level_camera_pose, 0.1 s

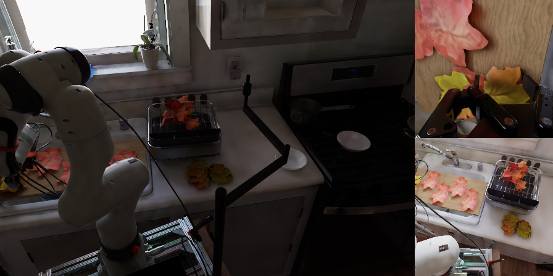R -716 871 857, -8 97 24, 20 25 -95, 69. Camera 936, 0 61 79, 100 -1 0
R321718464492597524520525405069

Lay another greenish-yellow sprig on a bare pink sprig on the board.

R321718464493597525519526405069
